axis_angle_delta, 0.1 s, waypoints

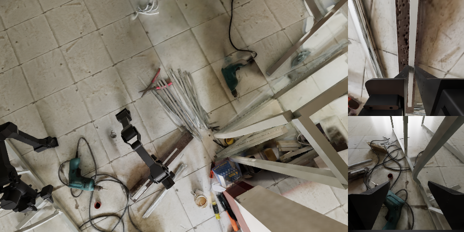R 351 -233 277, 74 7 -67, 9 -100 -1, 86. L 391 382 73, -4 -1 -100, -88 -47 4, 9. Camera 298 503 1347, -14 5 -99, 34 94 0

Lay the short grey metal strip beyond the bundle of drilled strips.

right position: 0.0 0.0 0.0; rotation: 0.79 -0.27 -0.56 0.1; gripper: 8.6
left position: 0.5 0.1 0.0; rotation: 0.71 0.49 -0.51 0.6; gripper: 0.0
